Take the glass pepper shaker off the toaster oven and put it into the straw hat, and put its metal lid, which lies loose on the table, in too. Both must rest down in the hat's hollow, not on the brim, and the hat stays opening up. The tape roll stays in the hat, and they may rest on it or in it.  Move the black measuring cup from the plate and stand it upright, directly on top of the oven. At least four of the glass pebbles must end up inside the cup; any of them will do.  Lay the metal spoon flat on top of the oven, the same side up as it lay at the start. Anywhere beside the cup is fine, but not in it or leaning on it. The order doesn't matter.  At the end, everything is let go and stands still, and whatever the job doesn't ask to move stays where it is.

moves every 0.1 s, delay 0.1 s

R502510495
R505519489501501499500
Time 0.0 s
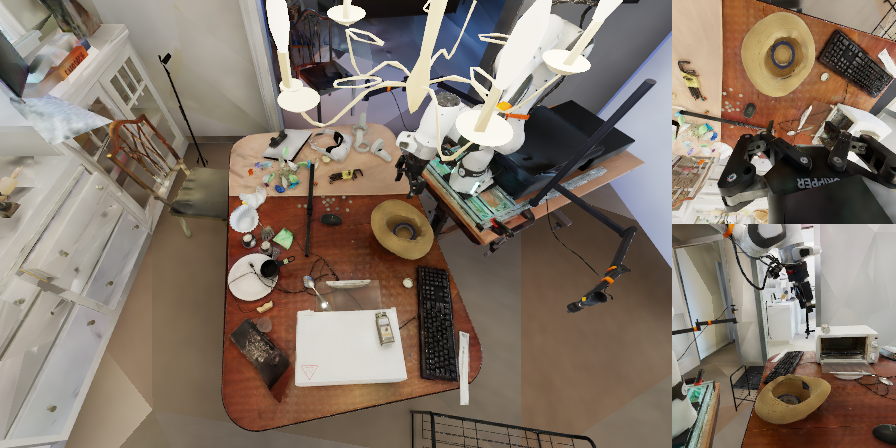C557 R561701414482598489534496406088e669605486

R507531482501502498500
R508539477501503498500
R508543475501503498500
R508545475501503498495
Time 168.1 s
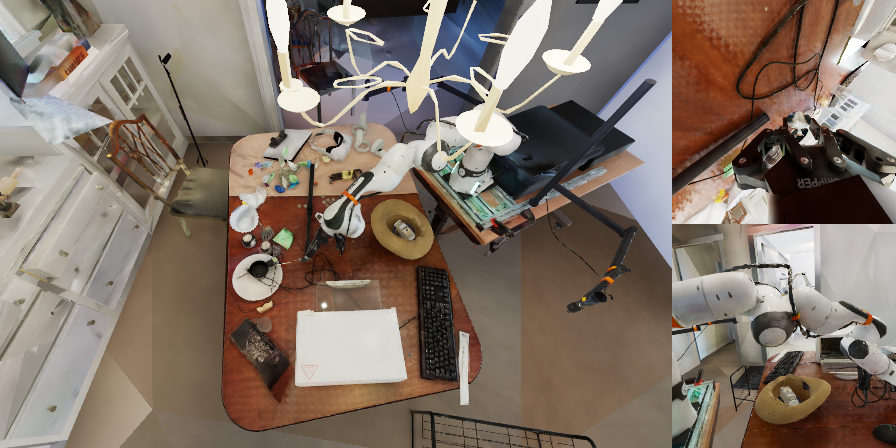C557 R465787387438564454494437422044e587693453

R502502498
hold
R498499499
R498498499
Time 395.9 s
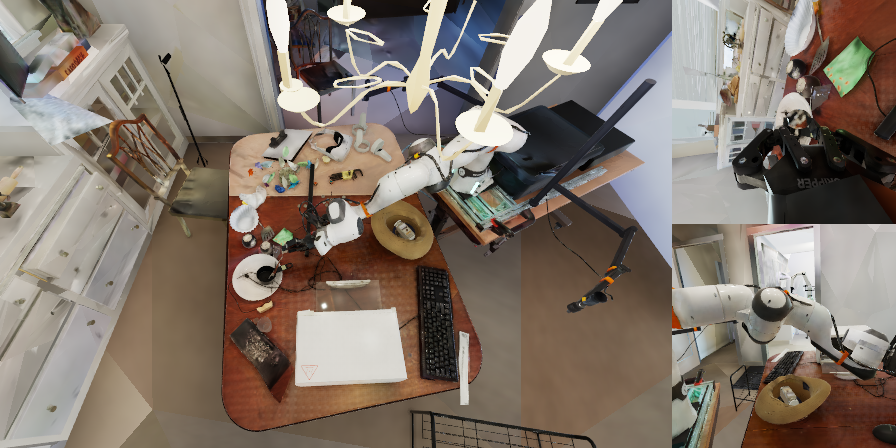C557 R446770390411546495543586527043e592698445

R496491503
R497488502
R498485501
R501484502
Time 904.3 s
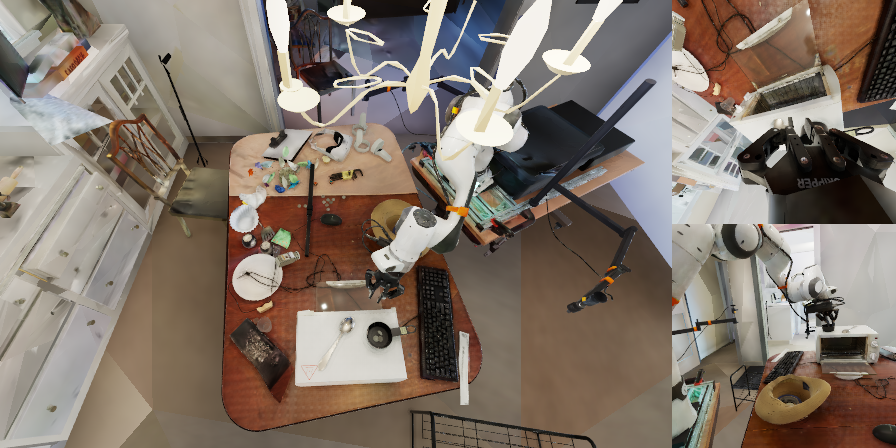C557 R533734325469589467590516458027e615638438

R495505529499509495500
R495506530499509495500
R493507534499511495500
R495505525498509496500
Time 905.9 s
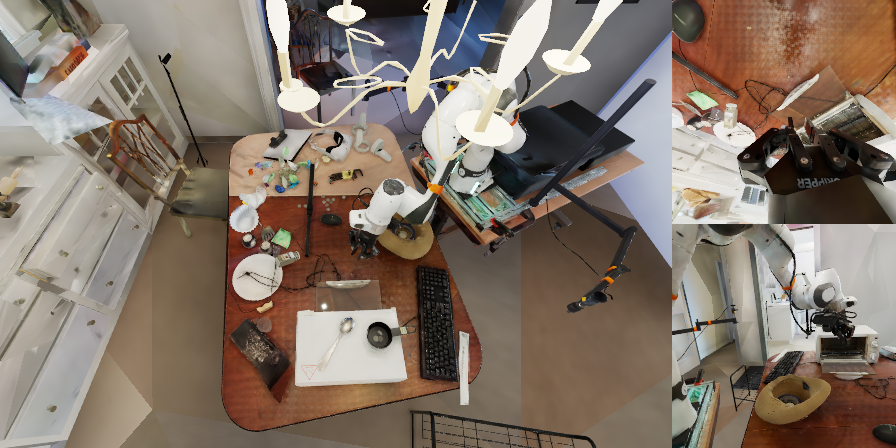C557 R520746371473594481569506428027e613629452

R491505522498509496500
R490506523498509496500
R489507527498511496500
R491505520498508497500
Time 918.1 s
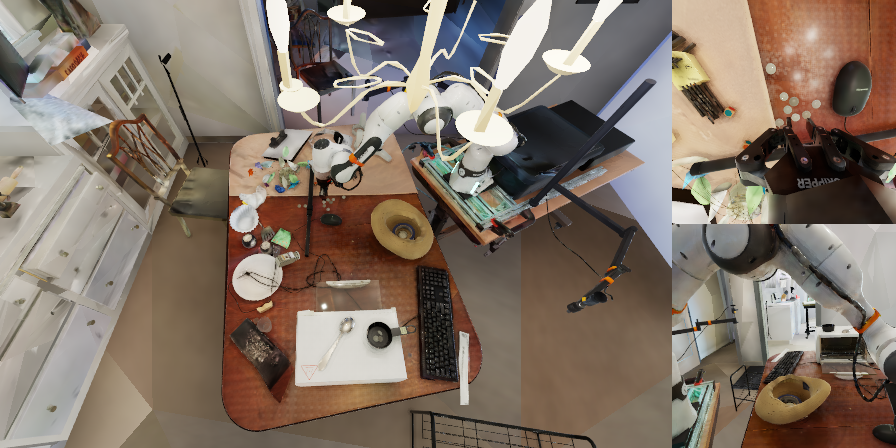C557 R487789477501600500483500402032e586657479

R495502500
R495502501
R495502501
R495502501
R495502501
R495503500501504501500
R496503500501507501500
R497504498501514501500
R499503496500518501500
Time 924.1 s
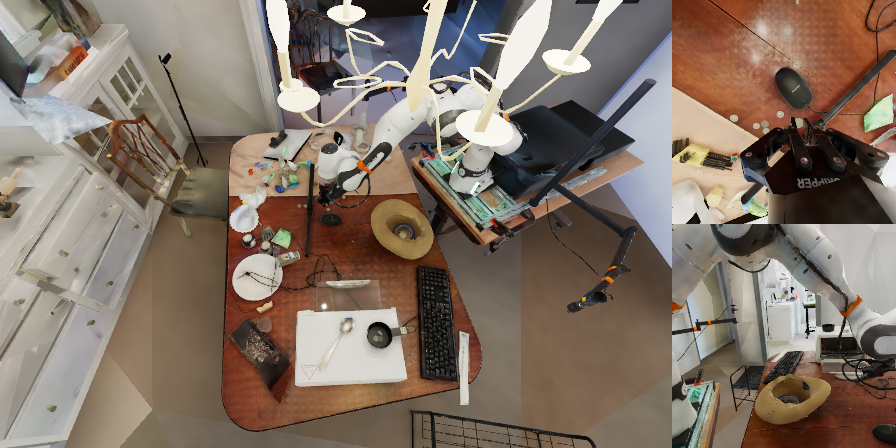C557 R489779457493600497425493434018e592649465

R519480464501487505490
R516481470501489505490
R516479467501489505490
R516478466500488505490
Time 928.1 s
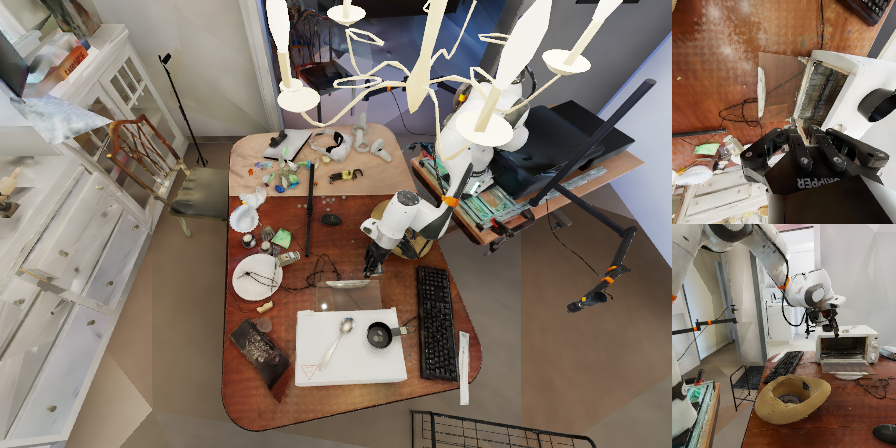C557 R529741347471591470519474405018e619632442

R506486454500487506490
R505488460500490505490
R505487459501490505490
R506486457501489506490
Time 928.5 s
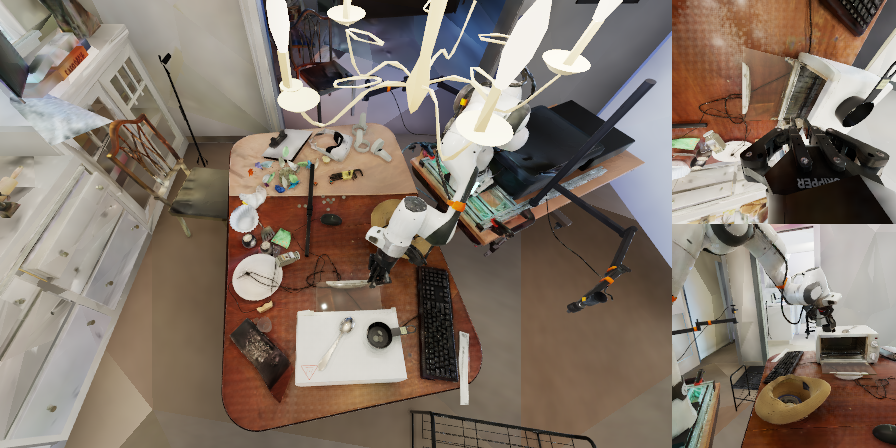C557 R533737336471590466529474408018e620633439

R507484452500488506490
R505487459500490505490
R505487458500489505490
R504487457501489506490
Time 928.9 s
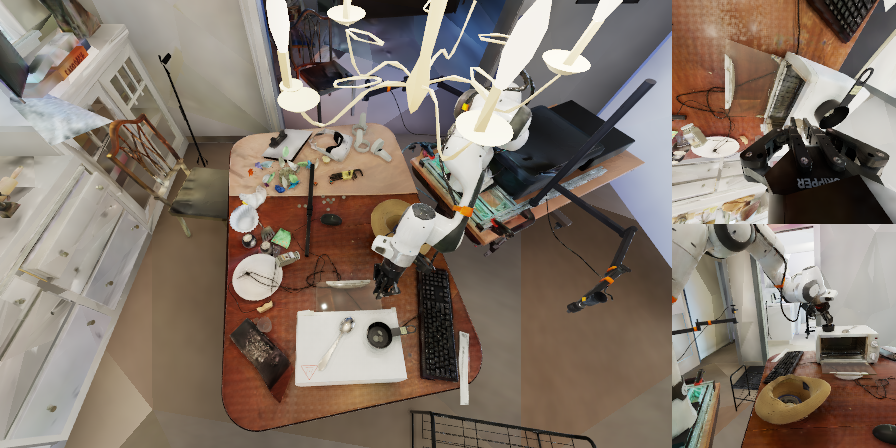C557 R536734326472588463538475411018e620635436

R506485453500488507490
R504487459500490506490
R503492456500490505490
R501496454500490506490
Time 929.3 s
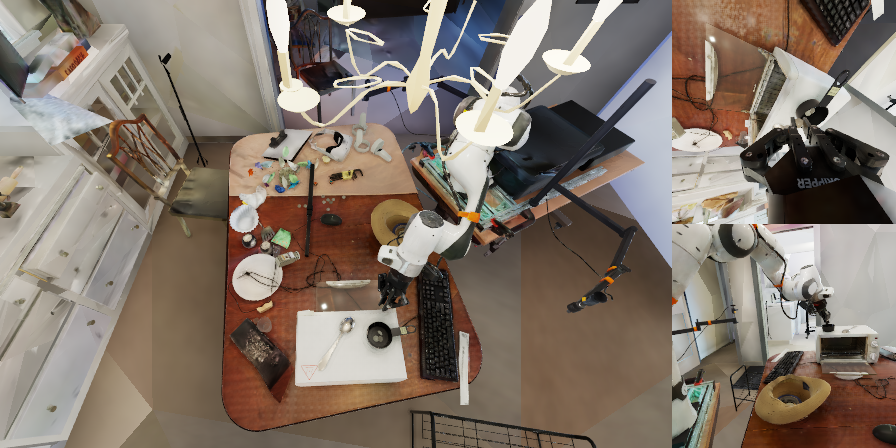C557 R540730315472587460547476415018e620639433

R498498461500492505490
R493509465500494504490
R489516471501496503490
R485520475501498503490
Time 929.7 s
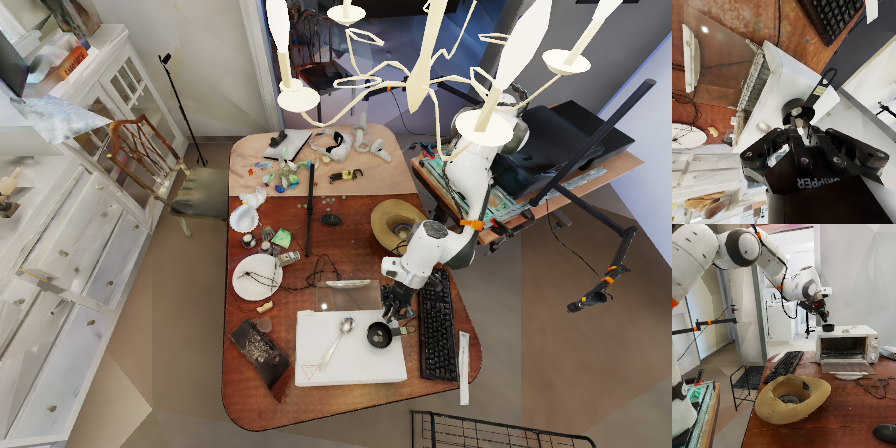C557 R541731306473586458553477419018e620645429

R485519477500499503490
R487514480500499503490
R489510483500499503490
R490506485500499503490
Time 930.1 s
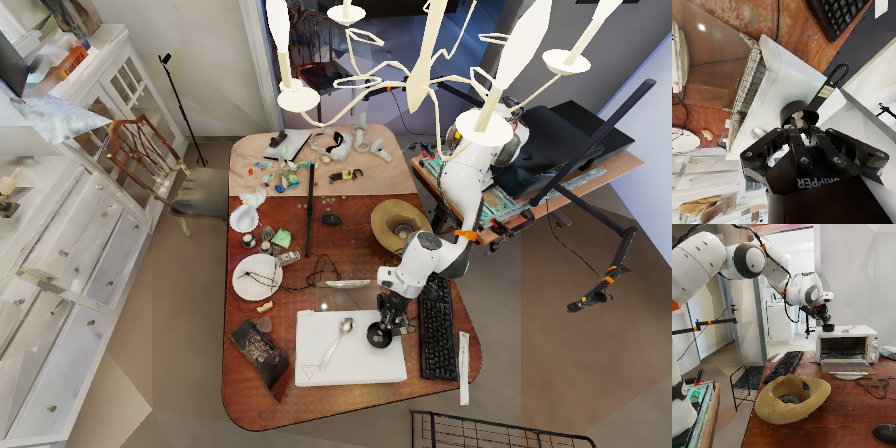C557 R539738301473586458553477419018e617653425

R492506487501499503490
R492506488501498503490
R492506489501498503490
R492506490501499503490
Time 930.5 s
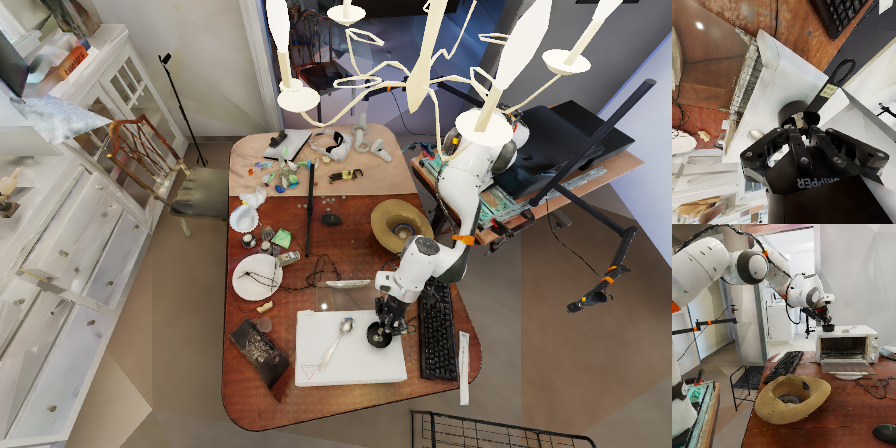C557 R538740299473586457554477419018e617658423

R492505490500499503490
R493502492500499503490
R494499493501499503490
R495497494501499503490
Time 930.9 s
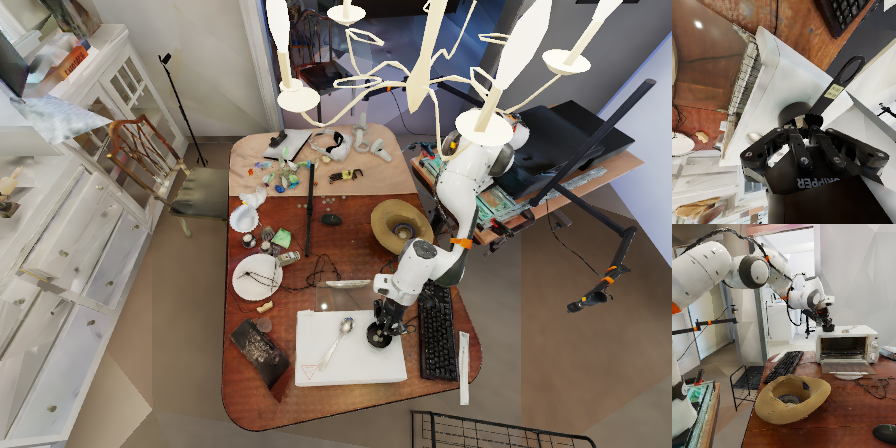C557 R537743298473586457554477419018e616661422

R496496494501499503490
R496496495501499503490
R496497496501499503490
R497498496
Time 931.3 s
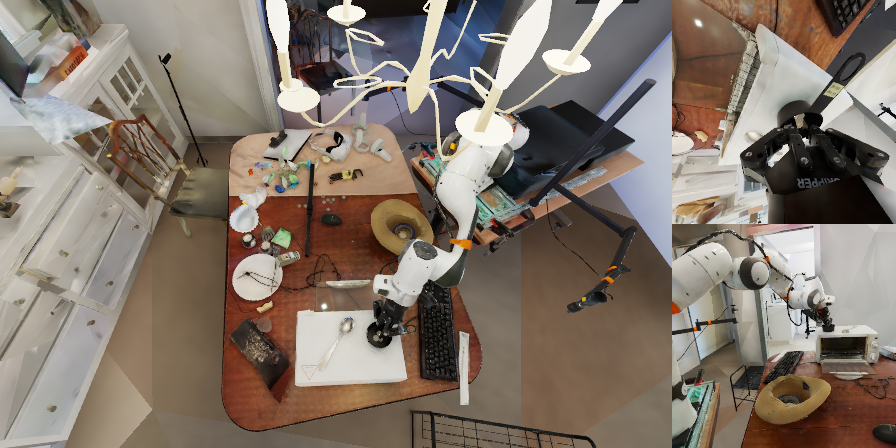C557 R537742297473586458554477419018e616662422

R498499498
R498500499
hold
hold
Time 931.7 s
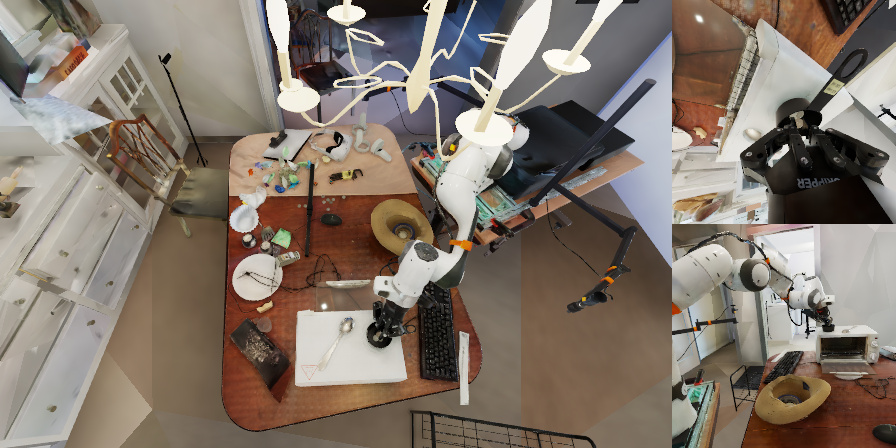C557 R536742296472586458556479420018e616663422

hold
hold
hold
hold
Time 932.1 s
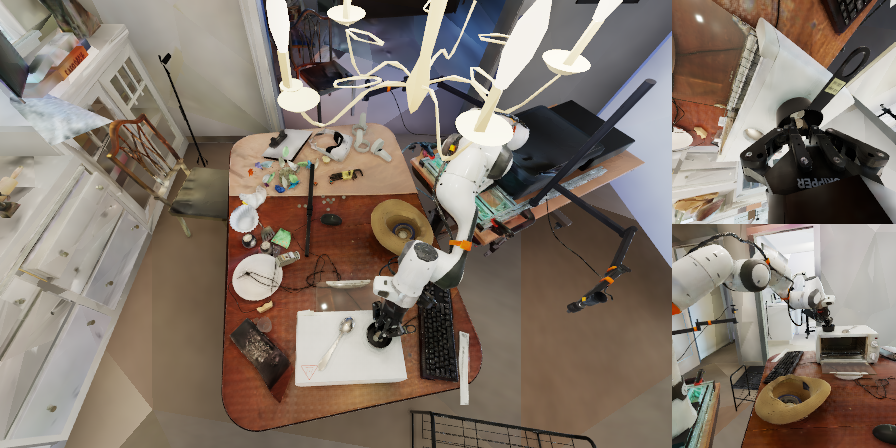C557 R536742297471586458555479419018e616663421

R501499500500500500514
R501499500500500500509
R501499500500500500509
hold
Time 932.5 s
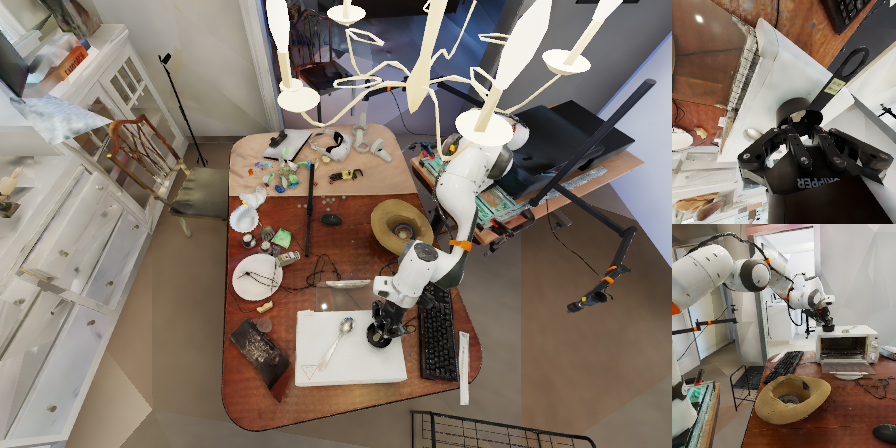C557 R536742296471586458555479419027e616663421

hold
hold
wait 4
R504489506
R507479511
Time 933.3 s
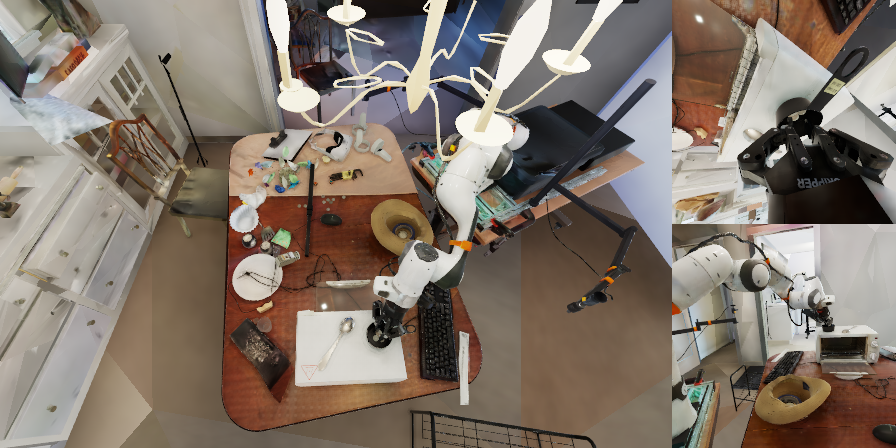C557 R536742296471586458555479419027e616663422

R512465520500500501500
R516455528500500503500
R510464536500501503500
R503478543501501503500
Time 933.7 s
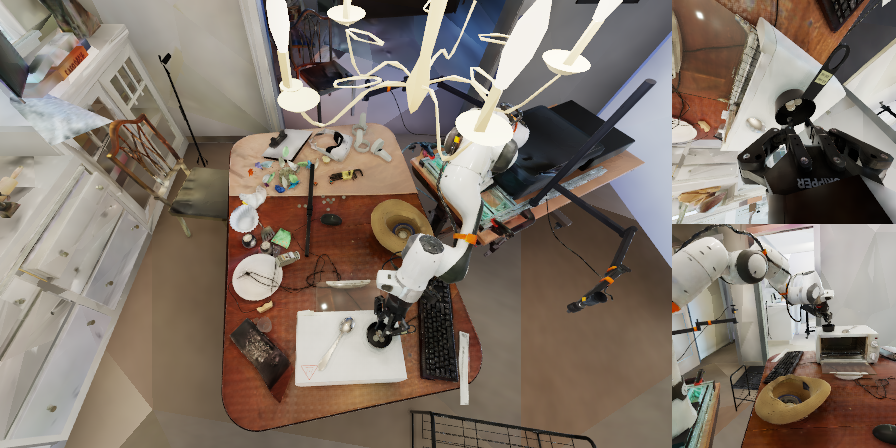C557 R536732298469585457555479419027e617655424

R492497547501501504507
R483511547500500504507
R478518546499500504505
R485515534499499503500
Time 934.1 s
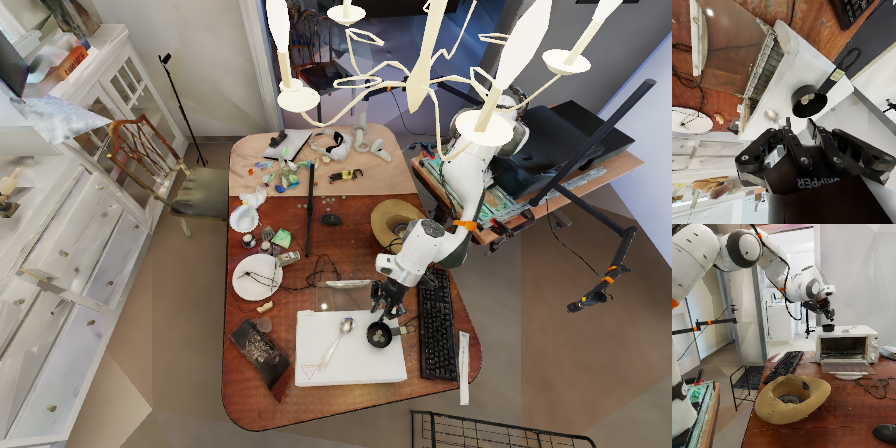C557 R532729310464584458554482418034e619645429

R485513532499498504500
R485511531500498504500
R482511534500498505500
R485509529500497504500
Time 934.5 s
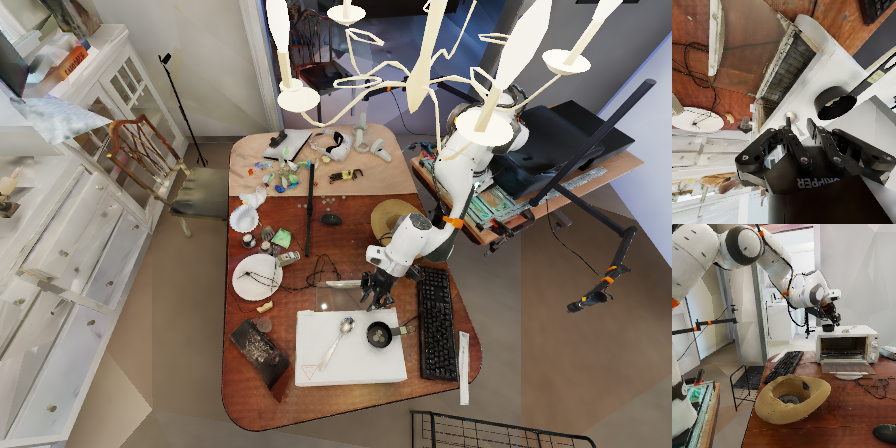C557 R524734319461582459553484417034e616644432

R483509530499497504506
R481510531499497505506
R478511534499498505500
R484510528499498504500
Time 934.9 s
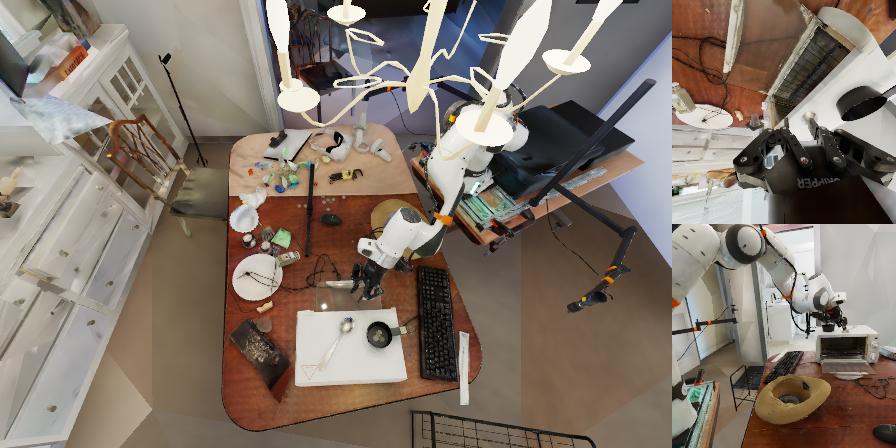C557 R517738328457581459553486417040e613644435

R482511529499497505500
R481511529499497505500
R477514531499497506500
R481512525499498505500
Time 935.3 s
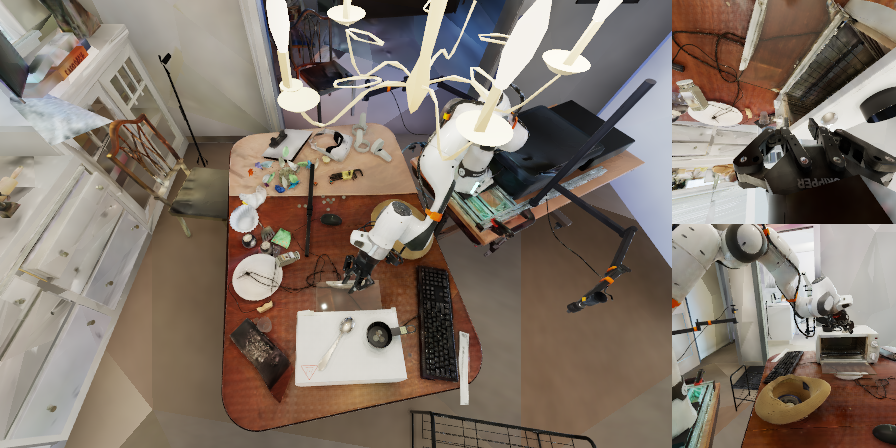C557 R510741337454579459553487416040e610644437

R480514525499498505505
R478515526499498505505
R475516529499497506500
R479514524499497505500
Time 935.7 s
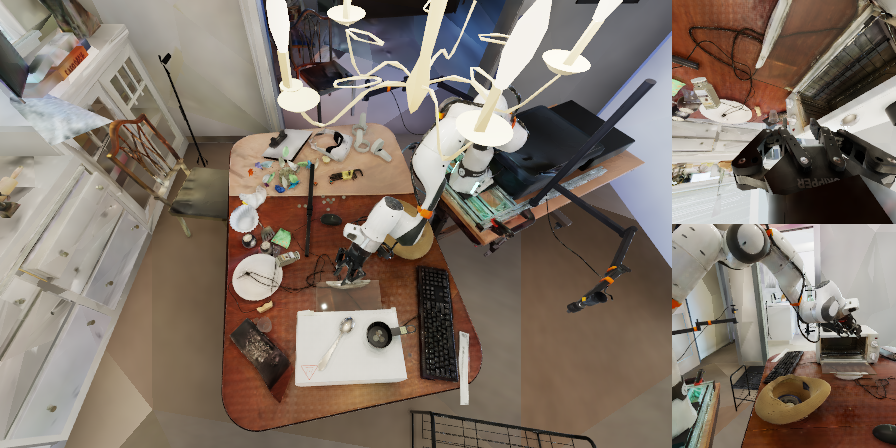C557 R502744346451577459553490416045e607646440

R477515525499497505500
R477515524498498506500
R475515526498498506500
R480513520498497505500
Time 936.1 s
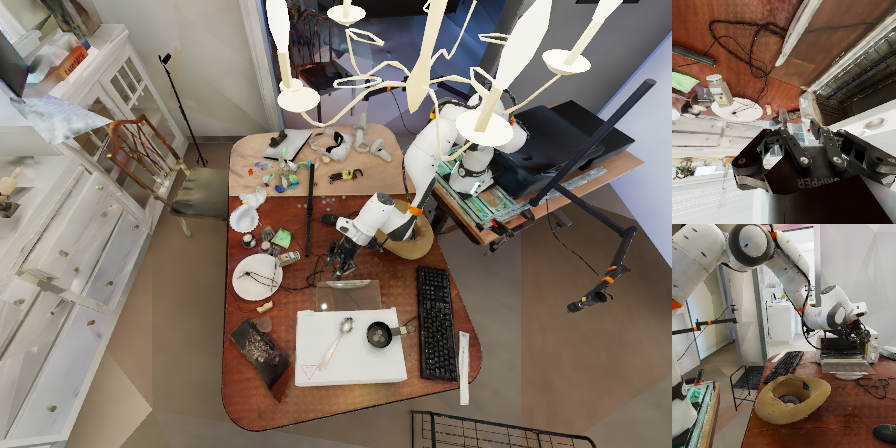C557 R494748356447575460553492415045e603648443

R477514522498497505506
R475513523498497506506
R471514525498498506500
R475512519498498506500
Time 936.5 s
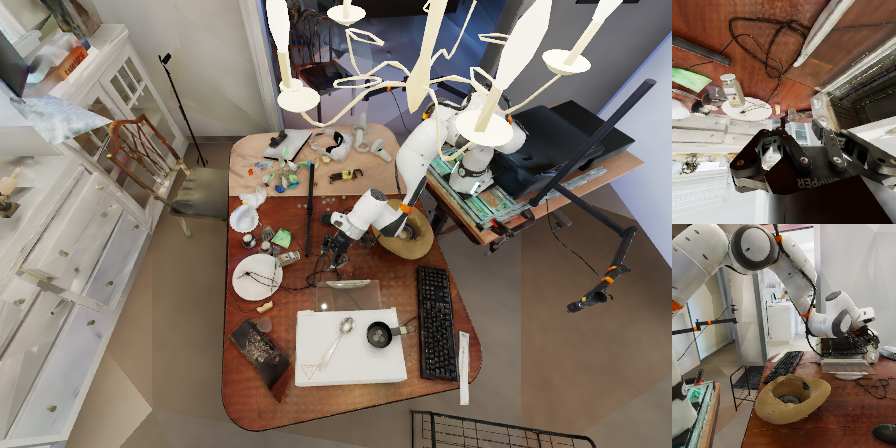C557 R488752365444573460553494415051e599651447

R473512519498498506500
R471513519498498506500
R468514522497498507500
R472511518497498506500
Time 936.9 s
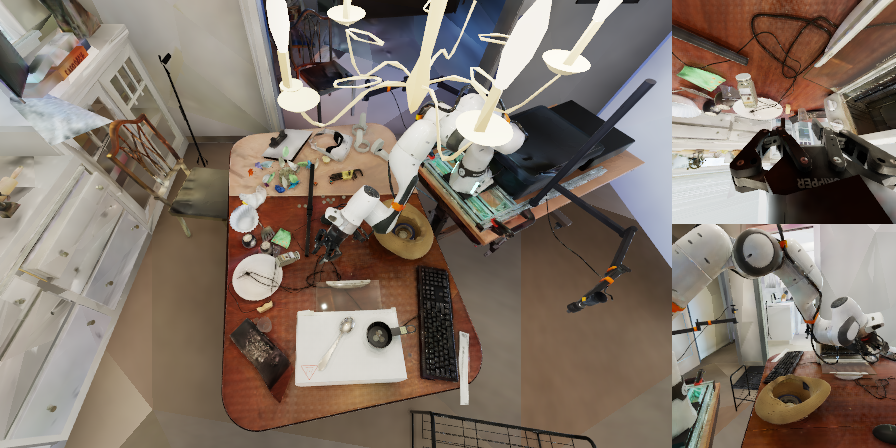C557 R481756373441571461552496415051e595656450

R471512520497498507506
R469513521497498507506
R466513524497498507500
R471511519497498507500
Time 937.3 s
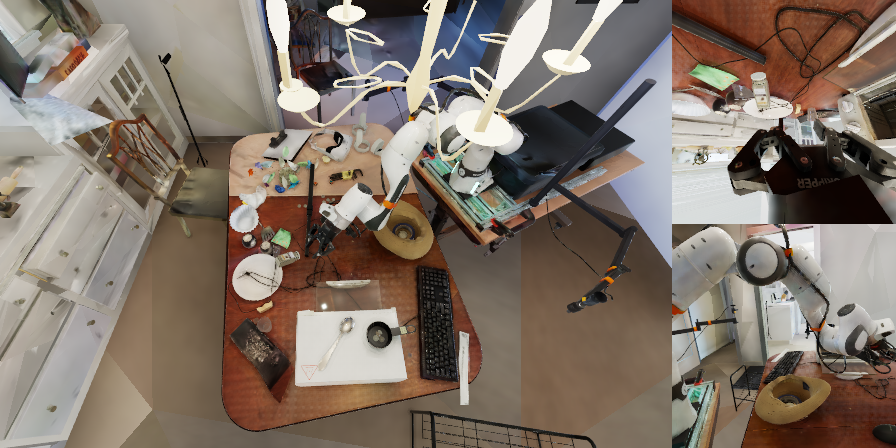C557 R473760382438568461552498415058e590661455

R469513521497498507500
R468515521498499507500
R466516523497499508500
R471512517497499507500
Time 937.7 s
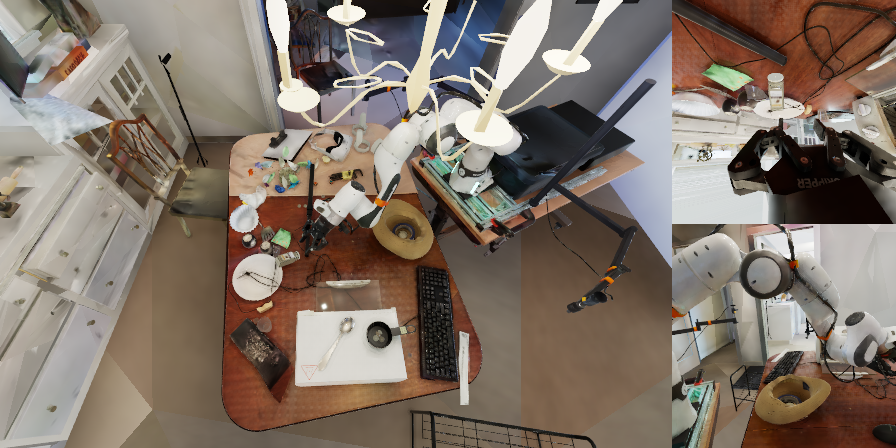C557 R465764390436566461552500415058e586668460

R475519512497499506500
R478522506497499506500
R480524502497498505500
R482523501498498505500
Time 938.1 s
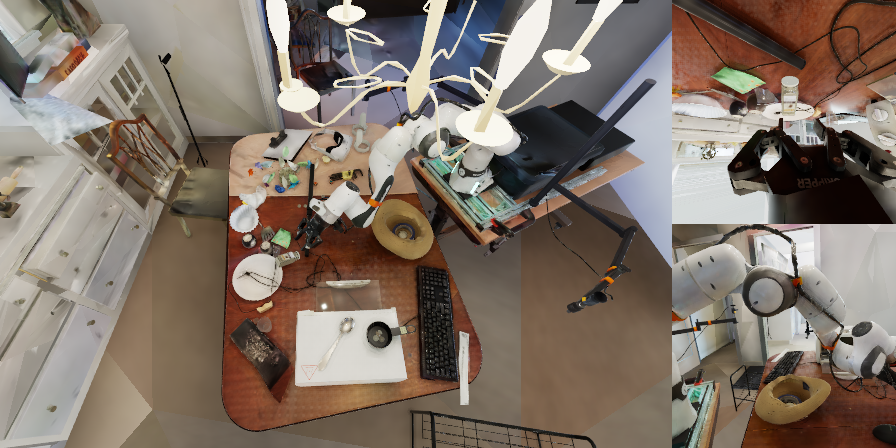C557 R460770395434564460552501415058e584677464

R483518502498499504500
R484515503498500504500
R486512502499500503500
R488510501
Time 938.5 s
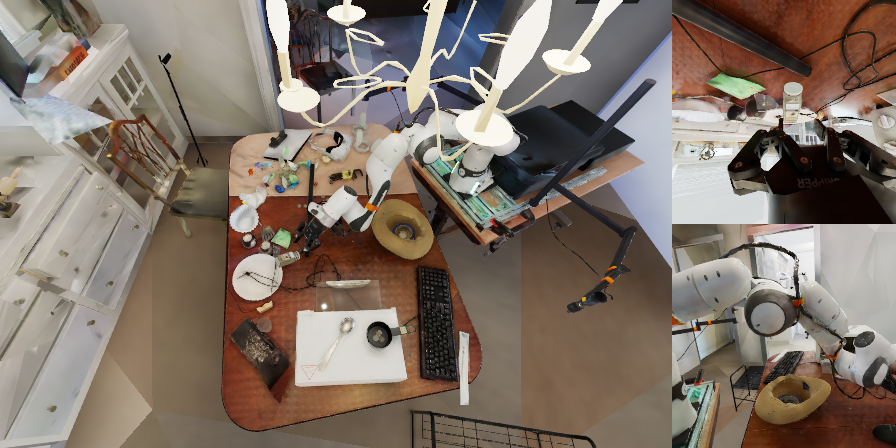C557 R457777395433562459553501415058e583686465

R490509500
R491509501
R492510501
R492509502
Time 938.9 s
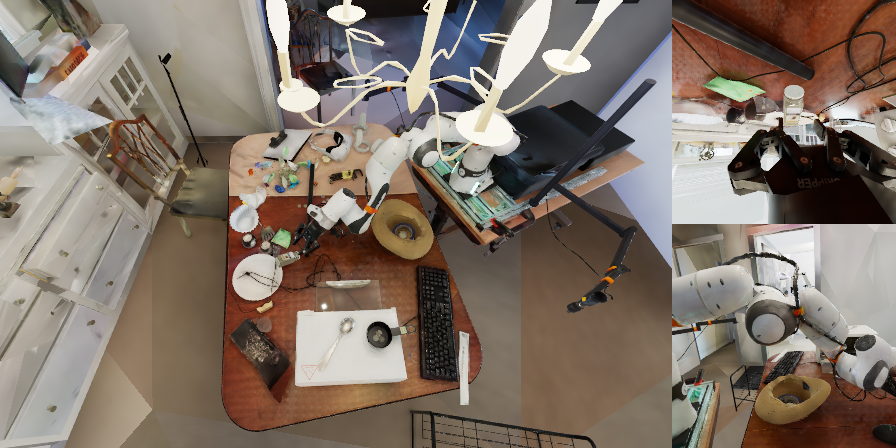C557 R456779394433562459553501415058e583691464

R493507502
R493504503
R494501504
R494500504
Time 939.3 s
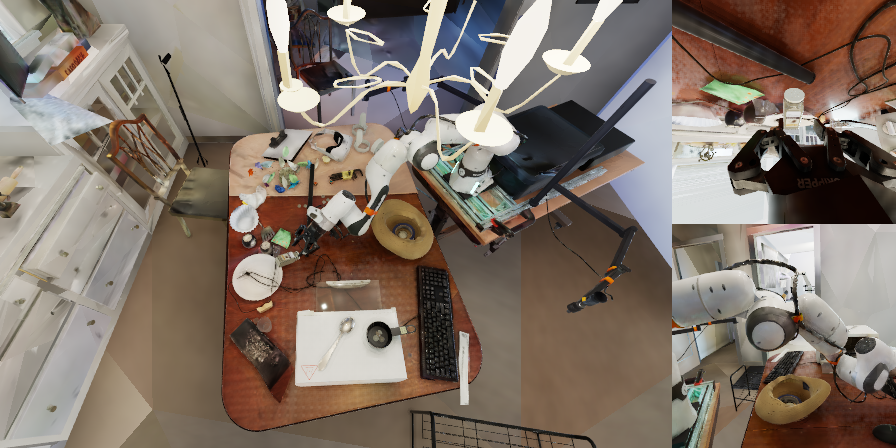C557 R456781394433562459553501415058e583694464

R495500504
R495500503
R496501503
R497501503
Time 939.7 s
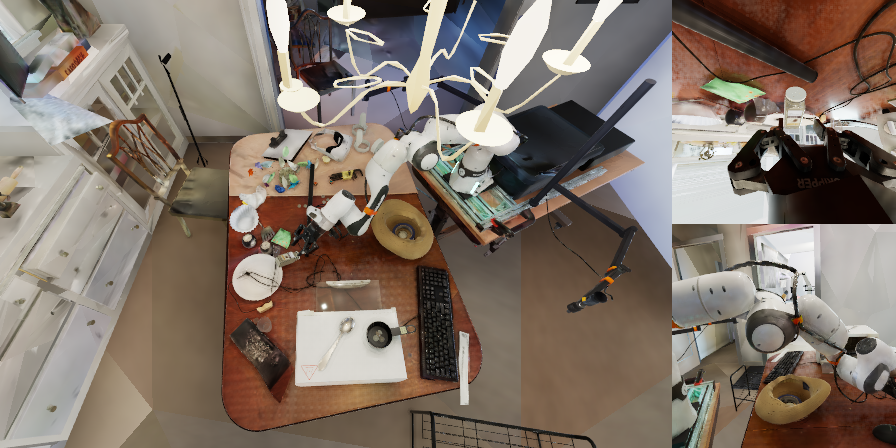C557 R455781394432561459553501415058e583695464

R499501501
hold
hold
hold
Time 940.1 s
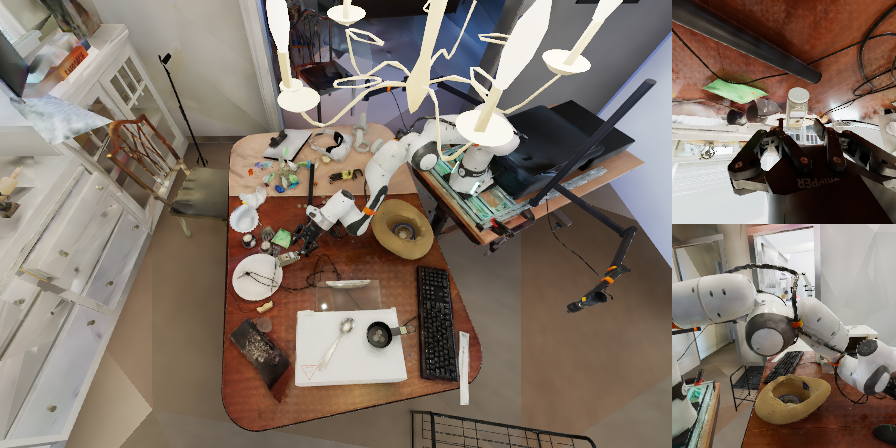C557 R454782395432561459553501415058e583697465

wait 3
R499506499
R497513498
R496519497
R495521498
R493520500
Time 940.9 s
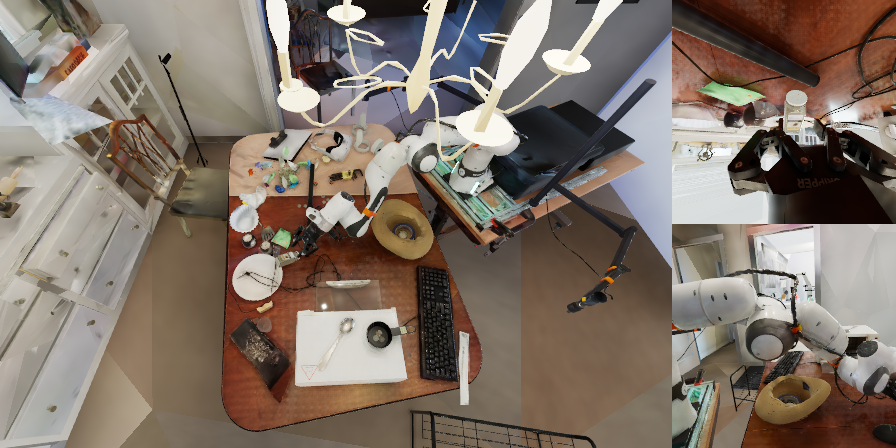C557 R454784394433562458554501416058e584700464

R493516502499500501500
R492513503
R493508504
R493508504
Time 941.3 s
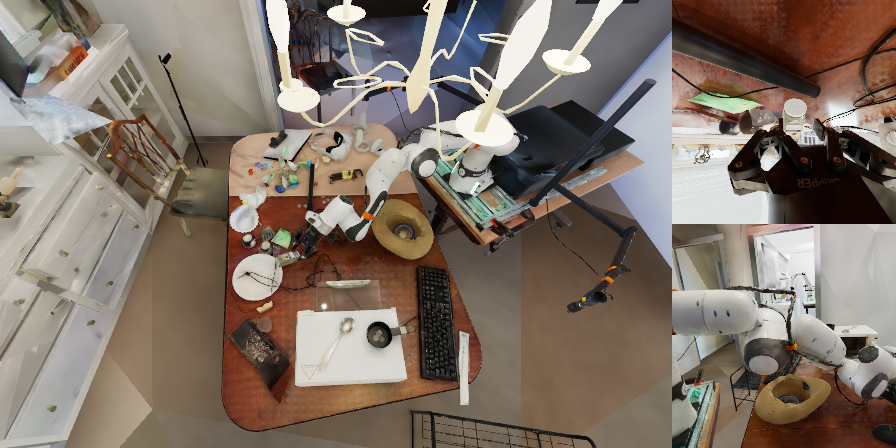C557 R454789393433561457554501416058e586709464

R494508502
R495509501
R496508501
R497506501
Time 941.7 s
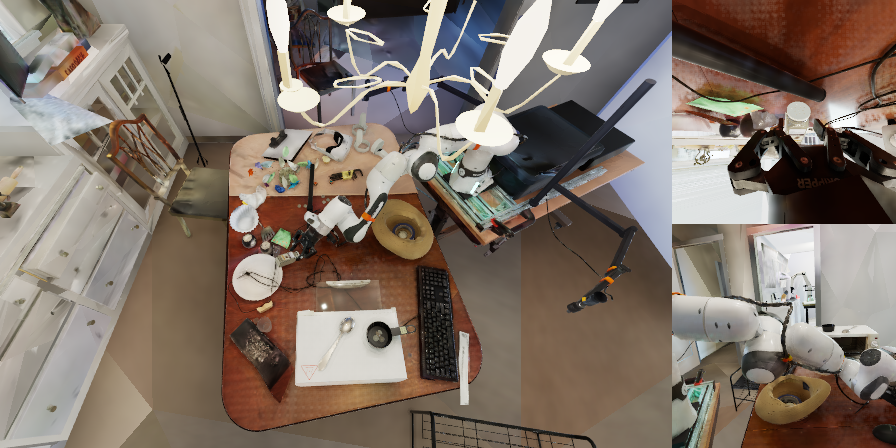C557 R452791393433561457554501416058e589714462

R498504500
R499501499
R500500498e502501495
R500500498
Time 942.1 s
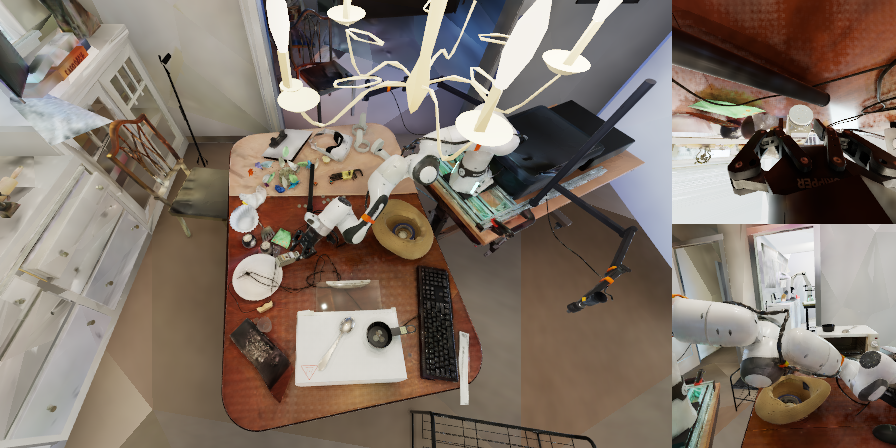C557 R452792394433561458554501416058e591718461

hold
hold
hold
hold
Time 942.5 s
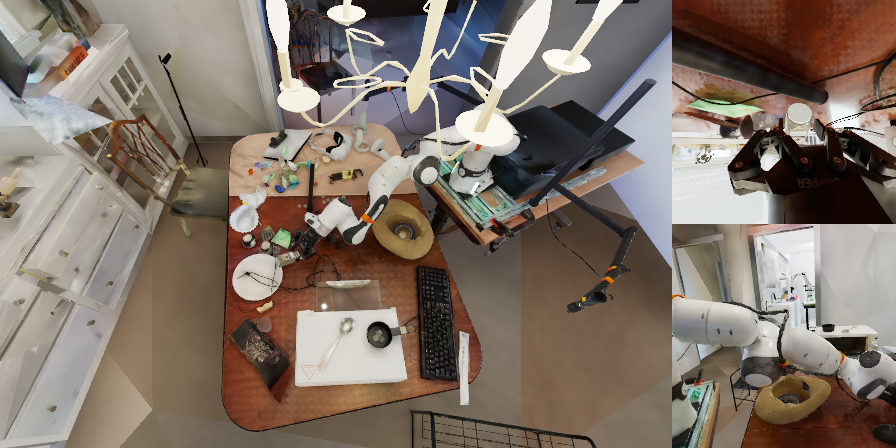C557 R452792393433560458554501416058e591718460

hold
hold
hold
hold
